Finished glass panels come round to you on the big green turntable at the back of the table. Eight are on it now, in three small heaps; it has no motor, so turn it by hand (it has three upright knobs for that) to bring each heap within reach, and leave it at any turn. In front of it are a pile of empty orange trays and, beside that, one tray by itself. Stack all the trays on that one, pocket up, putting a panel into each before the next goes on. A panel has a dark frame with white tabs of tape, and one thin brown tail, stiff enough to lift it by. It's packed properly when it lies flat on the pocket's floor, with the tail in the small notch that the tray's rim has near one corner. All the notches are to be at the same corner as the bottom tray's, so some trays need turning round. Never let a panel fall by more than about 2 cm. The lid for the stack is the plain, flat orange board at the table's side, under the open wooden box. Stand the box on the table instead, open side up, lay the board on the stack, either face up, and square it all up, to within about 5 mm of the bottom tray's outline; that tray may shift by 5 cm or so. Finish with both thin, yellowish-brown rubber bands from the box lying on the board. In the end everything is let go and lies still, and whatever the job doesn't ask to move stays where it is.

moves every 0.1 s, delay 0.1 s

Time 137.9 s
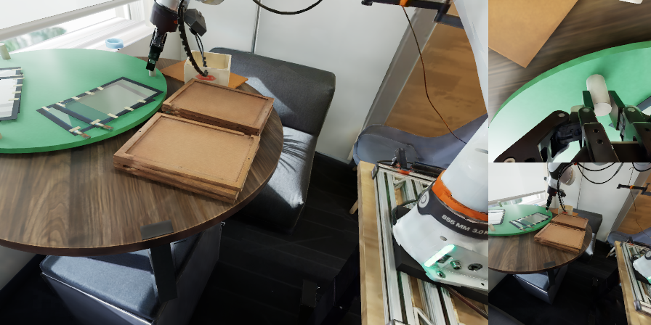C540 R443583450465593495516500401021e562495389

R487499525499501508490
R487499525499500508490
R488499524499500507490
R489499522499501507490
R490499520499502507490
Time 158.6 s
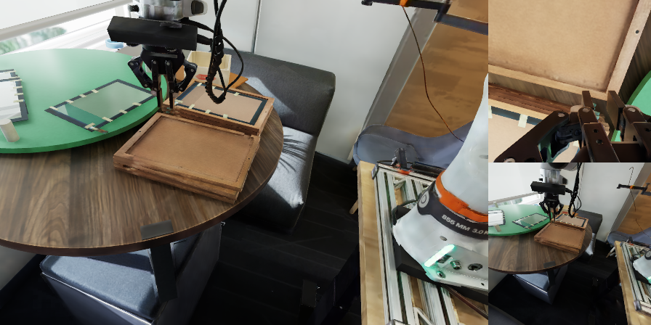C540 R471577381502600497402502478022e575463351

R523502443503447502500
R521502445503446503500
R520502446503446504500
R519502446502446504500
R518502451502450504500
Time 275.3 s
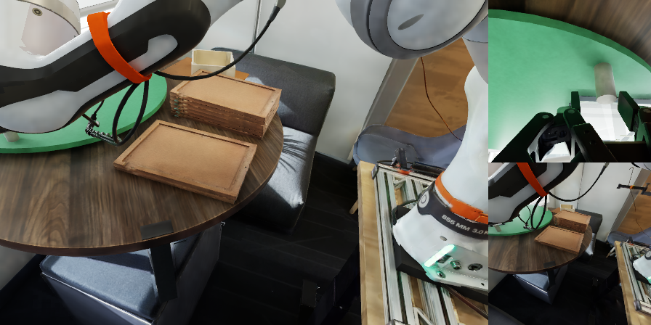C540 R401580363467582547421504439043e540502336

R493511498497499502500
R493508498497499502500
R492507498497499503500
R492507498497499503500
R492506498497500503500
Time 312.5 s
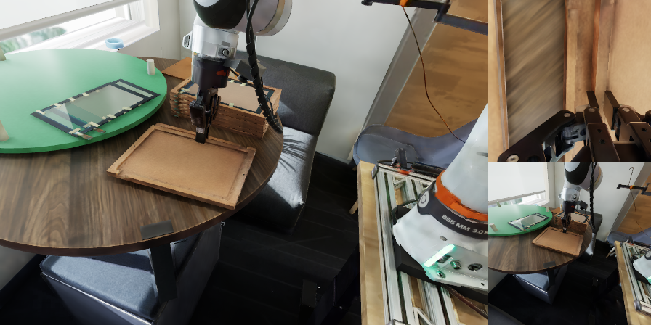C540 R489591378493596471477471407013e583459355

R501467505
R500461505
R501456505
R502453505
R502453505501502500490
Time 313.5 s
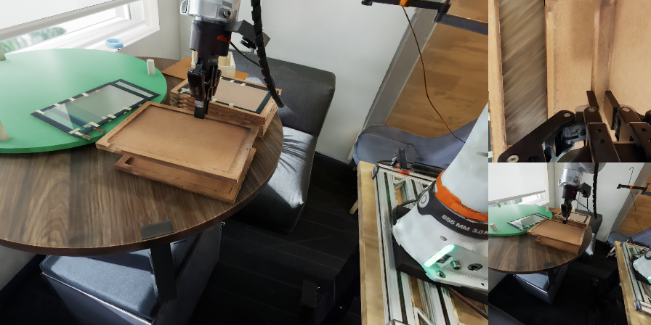C540 R489573377493595470477469408013e589456351

R503482507
R503485507
R503485507
R503485508
R502486507
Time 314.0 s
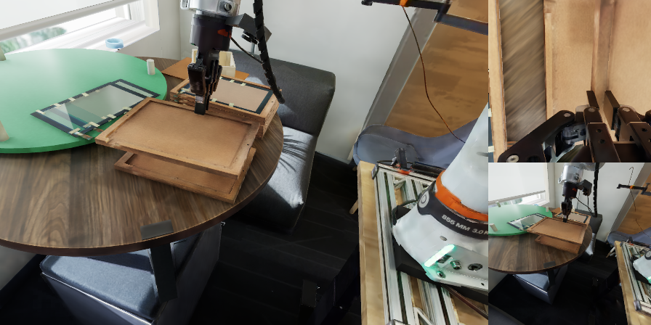C540 R489571378493595470476470408013e591455351

R502489505
R501494502
hold
R501502500
R500504500
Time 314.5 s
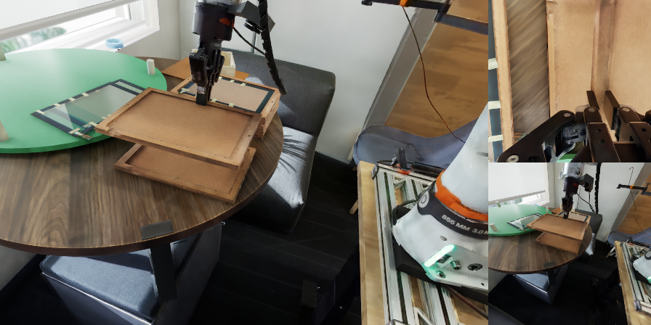C540 R490568379492595471475470408013e592455350

R500504500
R500504500
R500504499
R499503499
R499503499
R499502500
R499501501
R499500501
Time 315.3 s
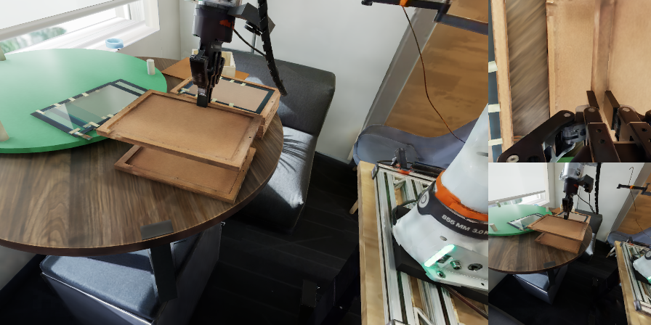C540 R490569378493595471475470408013e592455351

R498500501
R498500501
R498500501
R501500509
R504500517
R509500533
R513500545500501501490
R516500554
R517499557
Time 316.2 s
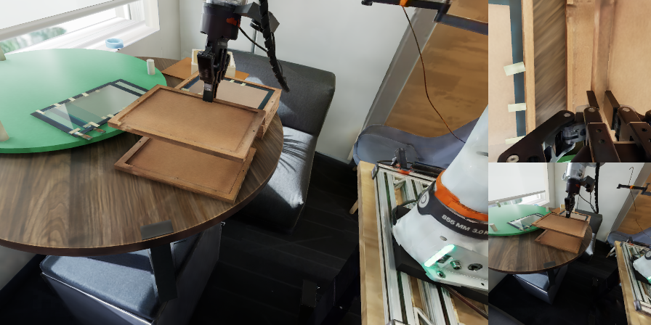C540 R493570389491596472473471408013e592455352

R517499557499500499490
R516498555
R515498553499500499490
R514498553
R515499553
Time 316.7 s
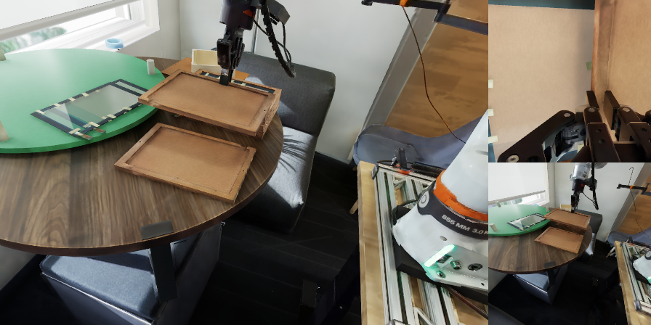C540 R501570413490596473471472409013e591457359

R516499553498499499490
R516499554
R516499554498500498490
R513504548
R511508542
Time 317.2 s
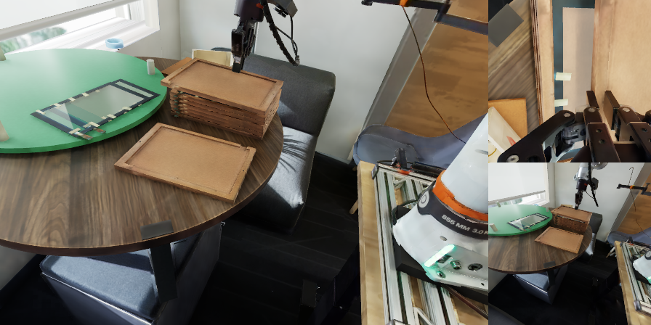C540 R507570431489596474469472409013e588460365

R505514526
R501518513498498499490
R499516504498498499490
R497512500
R497508500
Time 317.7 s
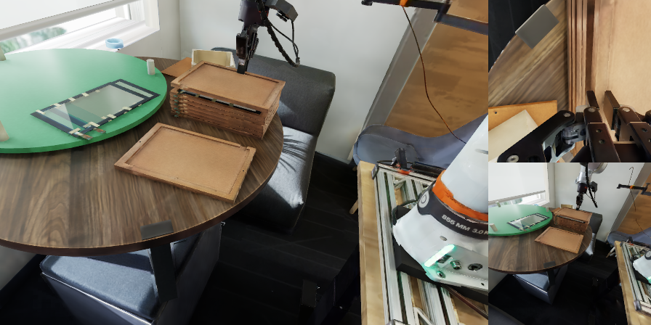C540 R510576437491596472468471410013e585463370

R496506501
R495503501
R495502501
R495501501
R495501501
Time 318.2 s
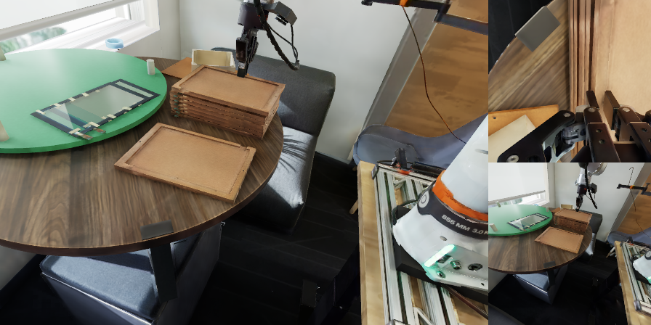C540 R510577437491596472469471410013e585464371

R495501501
R496501501
R496501500
R497500500
hold
hold
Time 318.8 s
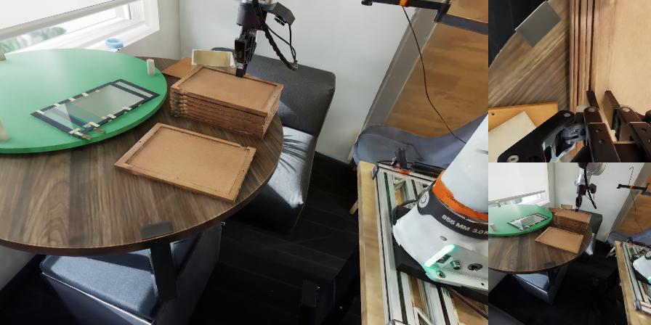C540 R508577437491596472470471409013e584464371

hold
hold
hold
hold
hold
R501500499500500500516
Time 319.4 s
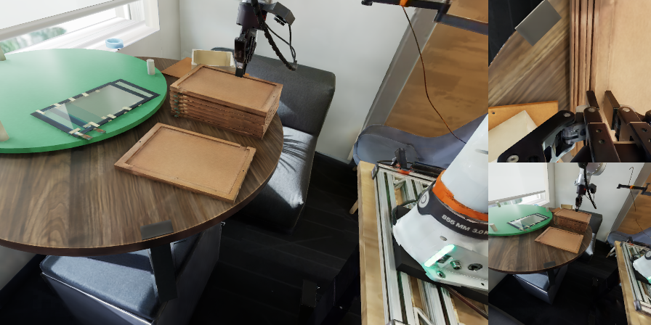C540 R508577438491596472470471409013e584464371

R501500499500500500516
R501500499500500500516
R503502498500499499509
R505504497
R505505497
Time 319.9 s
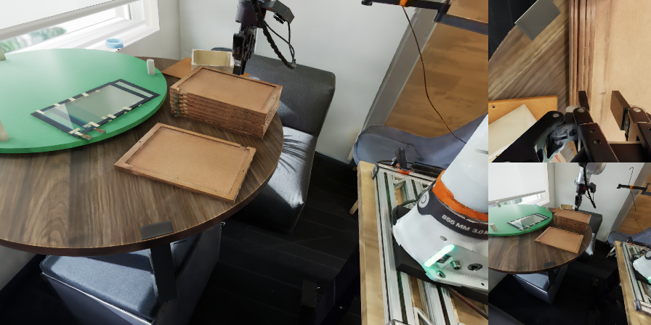C540 R507576438489595472470470409029e584464371

R505505497
R505505497
R504504498
R503503499
R502501501
R501493501
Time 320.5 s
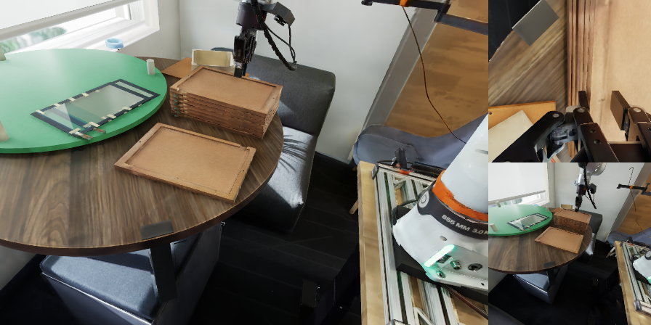C540 R508577437490595471470470410029e584464371

R500485500
R484479486502501499500
R469475473503502498500
R452479457505504497500
R442486447506505496500
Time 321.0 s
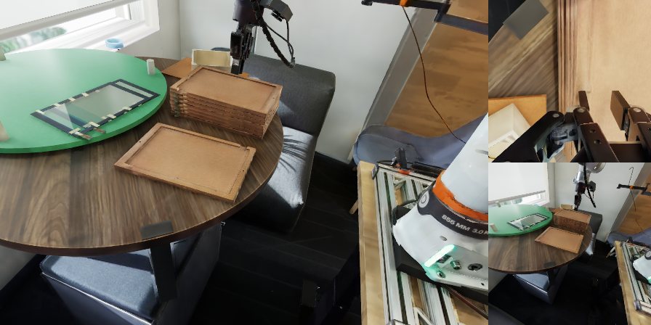C540 R502572431491596473470472409029e583463368

R437493443508505496500
R436498446509506497500
R436501448509507498500
R436501451508507498500
R434502453508507498496
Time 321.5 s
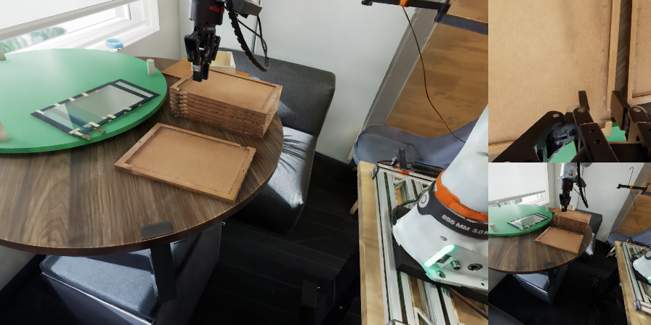C540 R478570404496598482465482408029e577463360

R431503455508507498500
R428505455508507498495
R426506454508507499500
R425507453508507499500
R424506453508507499500
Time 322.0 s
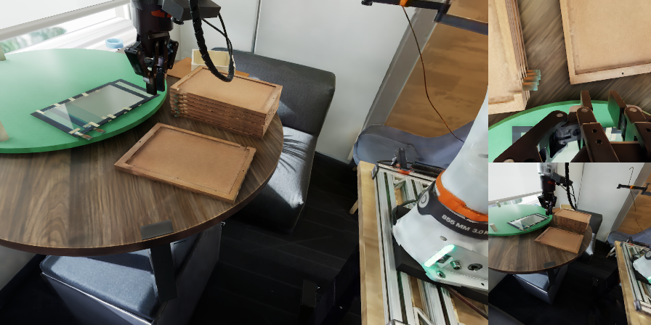C540 R458570385498600491461491408023e568468355

R428506455507507498500
R432505457506506497500
R444505468505506498500
R455504479504505498500
R470504492502505499500
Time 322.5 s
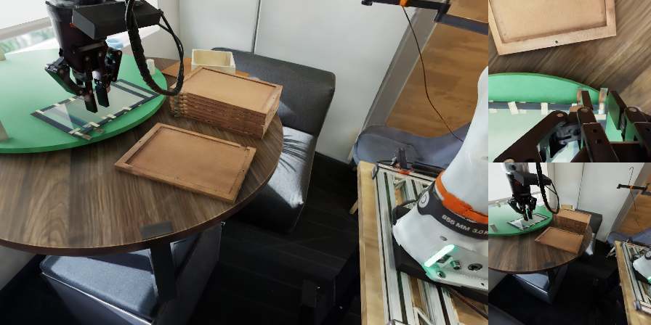C540 R438571366500600499457499410023e556477350

R481503501501504499500
R488502506501504499500
R492501506501503499500
R493500505
R494501503
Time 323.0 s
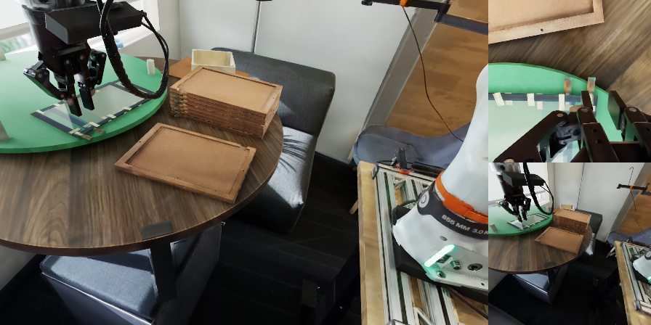C540 R435572366500600500456500410023e552482349

R495501502
R497502502
R498502501
hold
hold
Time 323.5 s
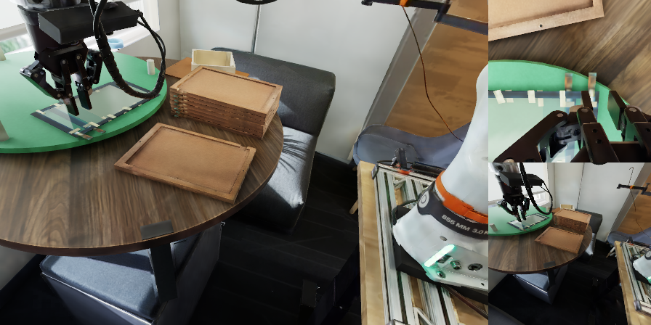C540 R433573367501600501454501411023e550484350

hold
R501498499
R502499499
R502499499
R502499499
R502499499
R502499499
R502499499
R502499500
R502499500
R502499500
R502499500
R502499500
R502499500
R502506499
R502512499
R501522498
R499527498500501501500
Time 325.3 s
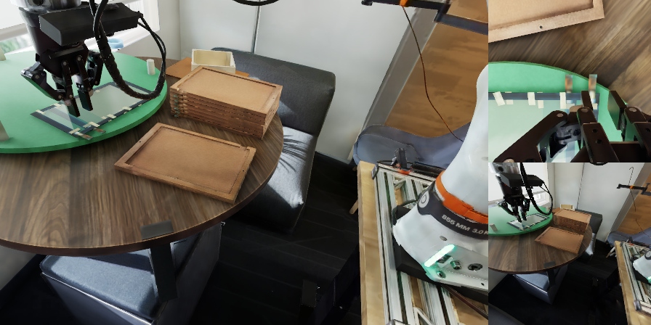C540 R435575366502600500454501411023e550484350

R495528499
R493528499
R491526500500501503500
R490522500500501503500
R490519501500501503500
